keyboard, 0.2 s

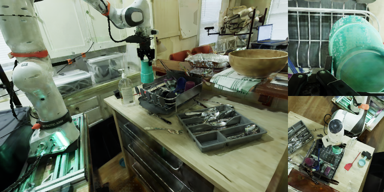R -6 208 909, -2 100 3, -64 -4 76, 68. Camera 490, -4 43 90, 99 10 0

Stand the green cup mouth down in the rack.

> d1 f11 w2 x41
